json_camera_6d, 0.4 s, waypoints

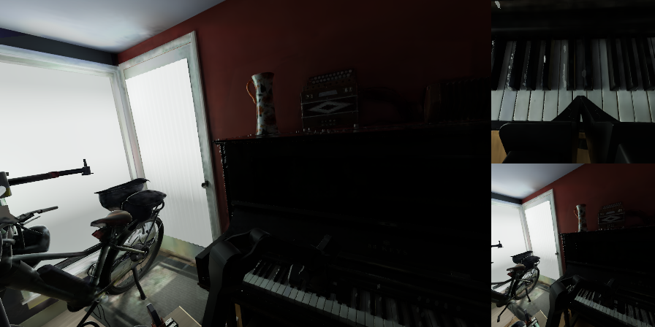R 256 436 680, 33 74 58, 86 3 -51, 0. Camera 630, -10 -97 -20
{"arm": {"position": [0.256, 0.436, 0.680], "rotation": [0.399, -0.667, 0.629, 0.857, 0.029, -0.514], "gripper": 0.000}}

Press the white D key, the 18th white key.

{"arm": {"position": [0.251, 0.440, 0.676], "rotation": [0.409, -0.653, 0.637, 0.855, 0.030, -0.518], "gripper": 0.000}}
